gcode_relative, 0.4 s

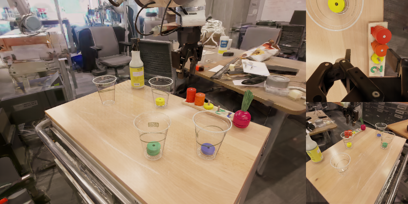R 737 -8 142, 2 0 -100, 99 -10 2, 62. Camera 216 -332 355, 64 61 -47, 68 -73 -2

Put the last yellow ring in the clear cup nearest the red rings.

G91 G1 X19.6 Y-35.8 Z-19.0 A0.1 B-0.2 C0.0 S67.9
